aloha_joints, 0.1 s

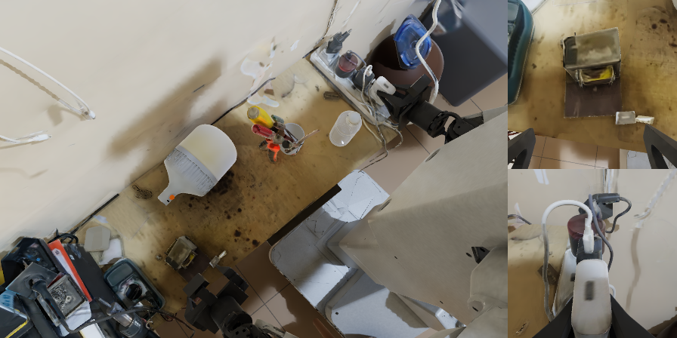R joints 43 -45 26 122 -26 11 -41, 281 -233 81, 93 -2 -36, -2 -100 0, 23. L joints -48 0 25 -127 1 37 21, 258 390 76, 67 4 -74, 3 -100 -3, 89. Camera 241 255 970, 14 -14 -98, -70 -71 0
[-0.837, 0.005, 0.433, -2.215, 0.018, 0.650, 0.372, 0.98, 0.757, -0.794, 0.450, 2.131, -0.455, 0.195, -0.722, 0.25]

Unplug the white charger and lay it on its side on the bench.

[-0.837, 0.005, 0.433, -2.215, 0.018, 0.650, 0.372, 1.00, 0.771, -0.808, 0.434, 2.174, -0.459, 0.189, -0.735, 0.00]
